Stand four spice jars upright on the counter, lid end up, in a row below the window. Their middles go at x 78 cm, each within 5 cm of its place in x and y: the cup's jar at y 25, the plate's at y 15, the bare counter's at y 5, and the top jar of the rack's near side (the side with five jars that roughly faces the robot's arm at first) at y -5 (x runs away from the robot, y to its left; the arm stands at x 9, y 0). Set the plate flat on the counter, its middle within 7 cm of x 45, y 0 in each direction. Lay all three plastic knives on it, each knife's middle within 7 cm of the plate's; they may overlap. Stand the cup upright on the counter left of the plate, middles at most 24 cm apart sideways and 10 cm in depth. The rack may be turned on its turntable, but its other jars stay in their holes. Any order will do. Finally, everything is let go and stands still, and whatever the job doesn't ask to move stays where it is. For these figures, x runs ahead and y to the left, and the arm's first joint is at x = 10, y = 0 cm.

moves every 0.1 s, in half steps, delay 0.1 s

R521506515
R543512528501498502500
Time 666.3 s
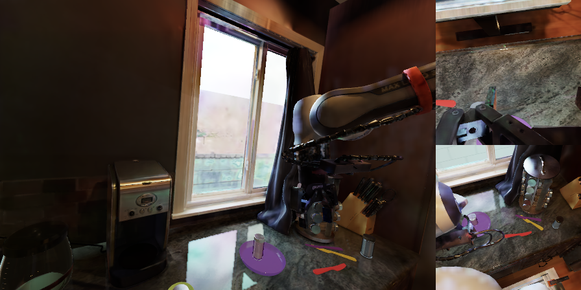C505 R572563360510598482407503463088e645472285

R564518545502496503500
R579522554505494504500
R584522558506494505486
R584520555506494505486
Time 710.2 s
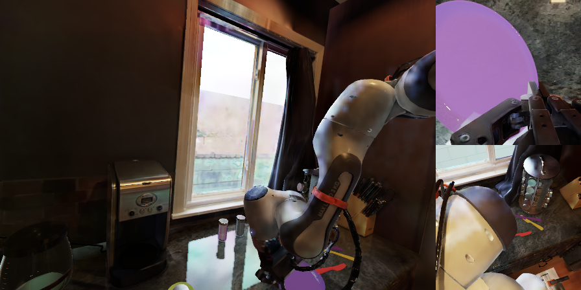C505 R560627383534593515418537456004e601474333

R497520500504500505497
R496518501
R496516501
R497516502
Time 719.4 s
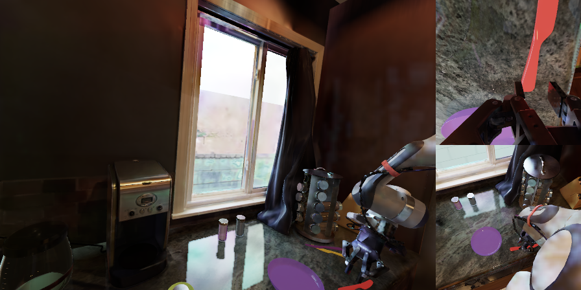C505 R629623390457589486531501405034e656472327

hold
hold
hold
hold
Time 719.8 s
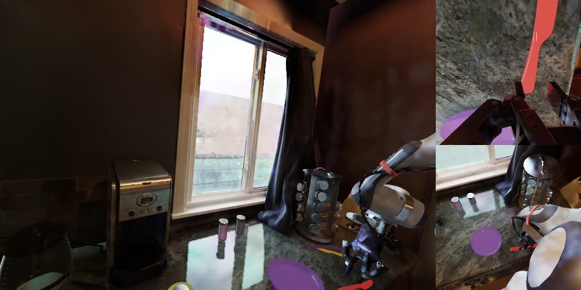C505 R630623390458589486532500405034e655472328

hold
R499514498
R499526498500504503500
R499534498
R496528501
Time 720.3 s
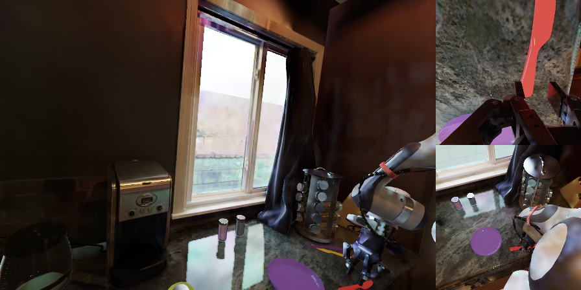C505 R631625389458589485531499405034e656472329

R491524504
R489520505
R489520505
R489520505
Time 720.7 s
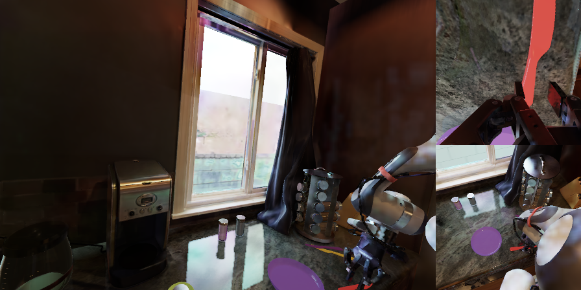C505 R631629389458590486530499405034e658474333

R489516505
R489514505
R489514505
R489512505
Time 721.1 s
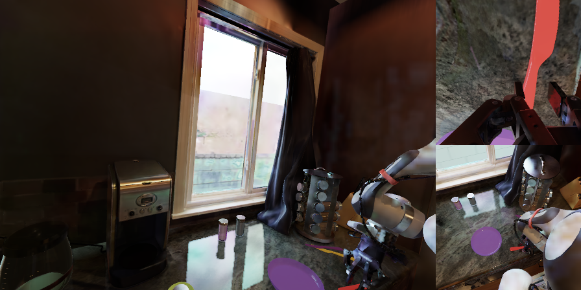C505 R631631389457589486531500405034e660475334

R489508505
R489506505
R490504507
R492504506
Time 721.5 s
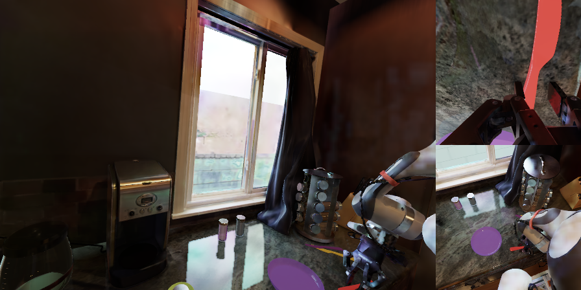C505 R631632389457589486531500405034e662476335

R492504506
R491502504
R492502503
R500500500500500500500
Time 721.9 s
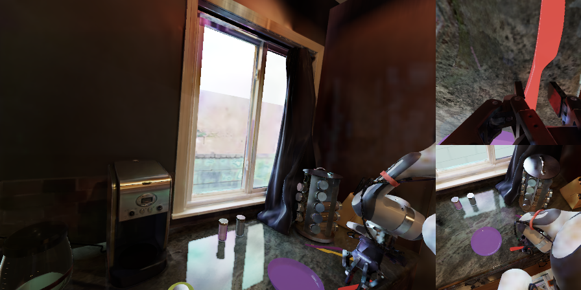C505 R631632389457589486531500405034e663476335

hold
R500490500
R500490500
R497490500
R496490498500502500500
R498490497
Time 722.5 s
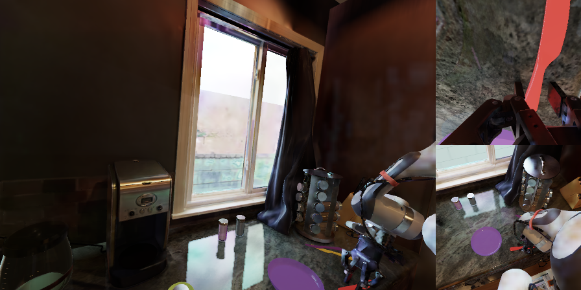C505 R630632390457589486531500405034e663476335

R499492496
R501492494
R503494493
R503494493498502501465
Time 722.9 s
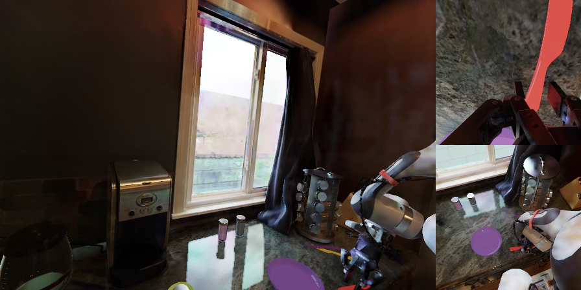C505 R630631391457589487531501405034e663476335

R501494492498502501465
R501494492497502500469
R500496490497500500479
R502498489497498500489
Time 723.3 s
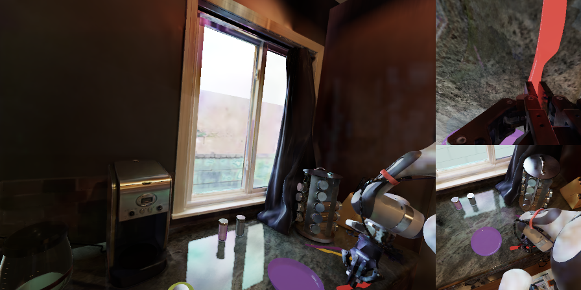C505 R629630391456589487529501404007e663476334

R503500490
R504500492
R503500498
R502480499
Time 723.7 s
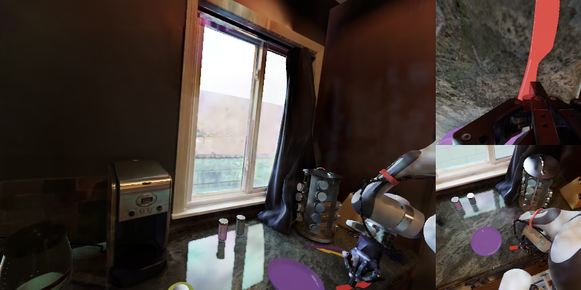C505 R630630390456589486530500404000e662475333

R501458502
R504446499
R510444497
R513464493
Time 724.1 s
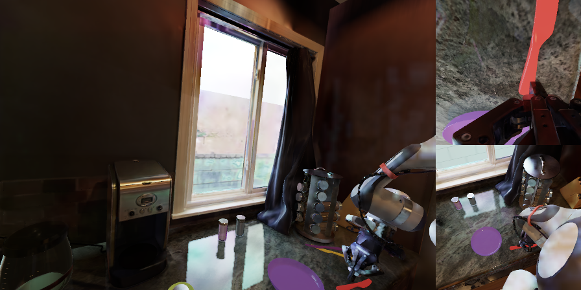C505 R628624390455588486530500405000e657473329

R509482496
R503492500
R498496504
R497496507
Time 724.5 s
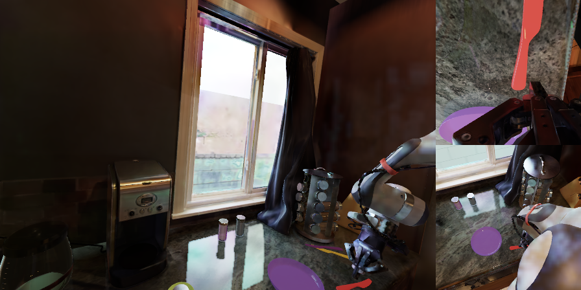C505 R630621389458589485530498405000e653470326

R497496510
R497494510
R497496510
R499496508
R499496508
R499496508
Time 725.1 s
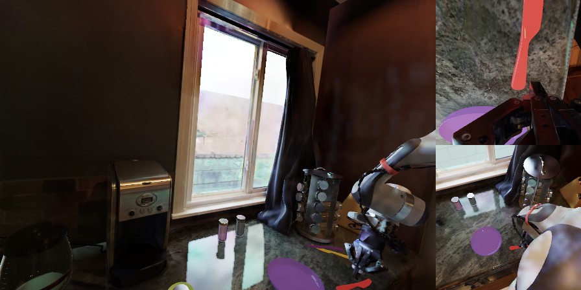C505 R630621389457589485531499405000e653470326

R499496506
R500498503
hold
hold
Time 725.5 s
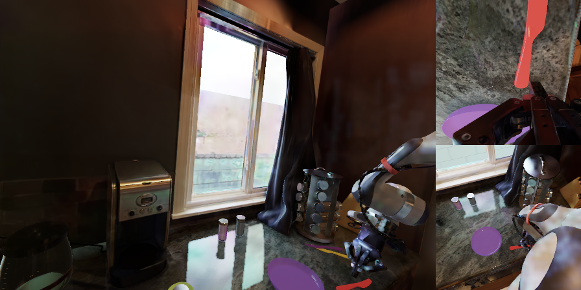C505 R630621390456589486530500405000e654470325

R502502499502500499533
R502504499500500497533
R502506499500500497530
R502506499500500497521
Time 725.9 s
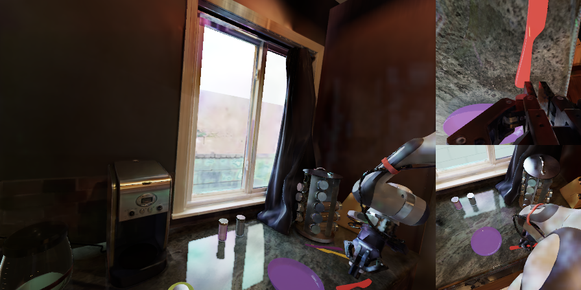C505 R630621390456589486530500405017e654471325

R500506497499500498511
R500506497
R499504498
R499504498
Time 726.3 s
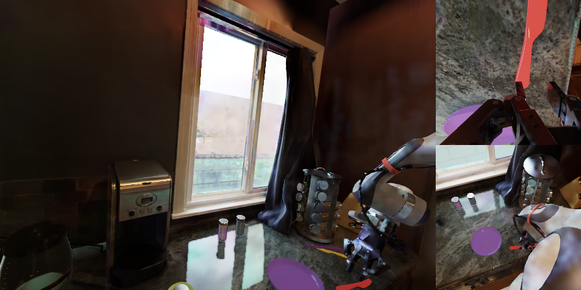C505 R630621390456589487529500404033e654471325

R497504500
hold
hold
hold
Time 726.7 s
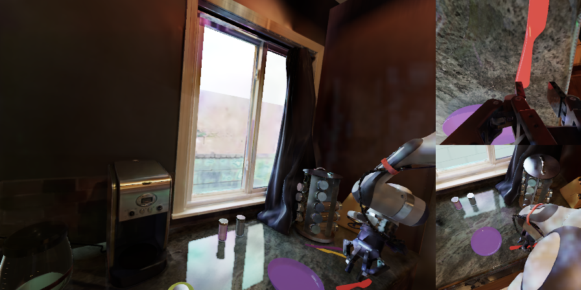C505 R629621390456589486530500405033e654471326

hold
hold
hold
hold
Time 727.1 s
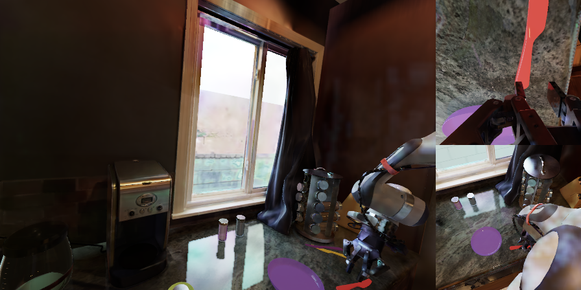C505 R630621390457589486530500405033e654471326

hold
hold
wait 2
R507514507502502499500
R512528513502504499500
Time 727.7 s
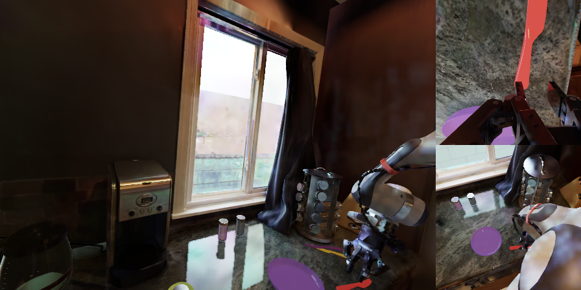C505 R630622390457589486530499404033e653471327

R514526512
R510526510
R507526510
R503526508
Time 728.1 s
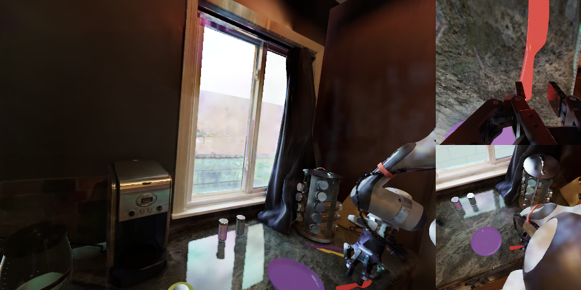C505 R631626391458590487527499404033e654472331

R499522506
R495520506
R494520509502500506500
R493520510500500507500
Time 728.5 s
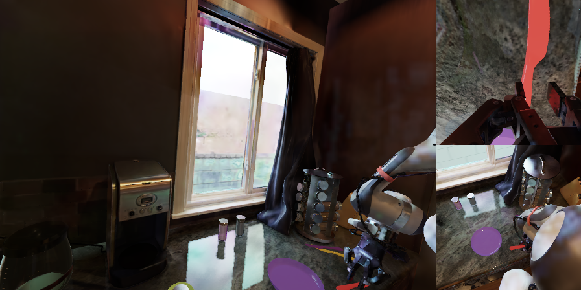C505 R633629390459590487529499404033e657473334

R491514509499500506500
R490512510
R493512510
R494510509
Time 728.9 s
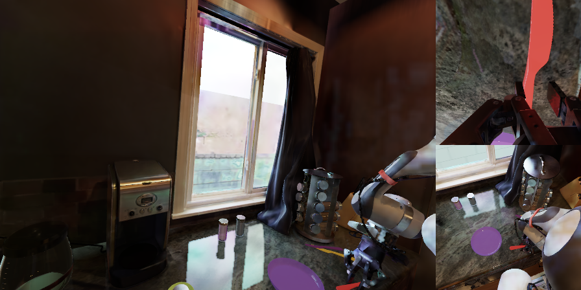C505 R632632390458590487529500404033e660475335

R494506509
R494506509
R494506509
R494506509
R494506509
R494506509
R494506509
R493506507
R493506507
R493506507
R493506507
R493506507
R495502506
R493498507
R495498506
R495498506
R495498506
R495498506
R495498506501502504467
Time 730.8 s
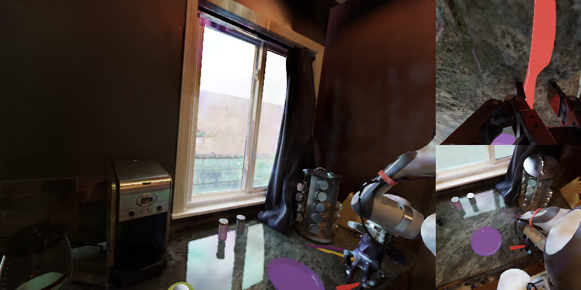C505 R632632391458590487529500404033e661476336

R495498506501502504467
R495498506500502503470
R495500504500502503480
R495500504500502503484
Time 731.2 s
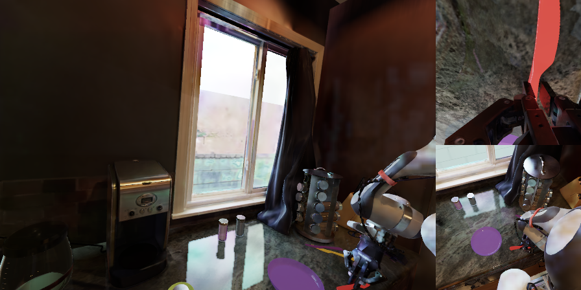C505 R632632391458590487529500404016e661476336

R495500504501502504484
R495500504501502504484
R495500504
R495478504
